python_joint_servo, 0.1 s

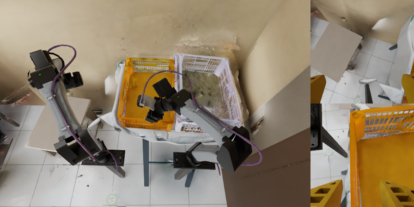R joints 41 70 58 -48 -23 -36, 176 12 183, 8 60 -80, 99 -11 1, 43. L joints 32 72 84 -69 5 9, 257 376 287, 51 21 -83, 37 -93 -1, 93. Camera -192 -23 933, 49 0 -87, 3 -100 2
right.servo_j([0.718, 1.217, 1.007, -0.843, -0.410, -0.629])
right.gripper.move(0.043)
left.servo_j([0.566, 1.257, 1.469, -1.205, 0.095, 0.161])
left.gripper.move(0.093)

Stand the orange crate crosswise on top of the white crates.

right.servo_j([0.740, 1.229, 0.943, -0.749, -0.453, -0.622])
right.gripper.move(0.042)
left.servo_j([0.566, 1.257, 1.469, -1.206, 0.095, 0.161])
